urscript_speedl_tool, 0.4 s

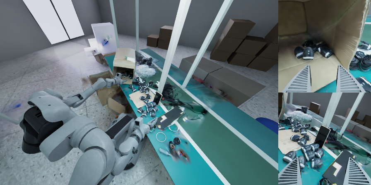R 89 685 361, 45 40 80, 89 -31 -35, 119. L -194 761 955, 32 50 81, 88 15 -45, 69. Camera 871, 1 73 68, 100 -1 0

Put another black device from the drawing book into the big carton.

speedl(in_tool([0.000, 0.000, 0.000, 0.00, 0.00, 0.00]), a=5) # right
rq_move(3) # right
speedl(in_tool([-0.011, 0.036, -0.042, -0.11, 0.04, 0.06]), a=5) # left
rq_move(105) # left
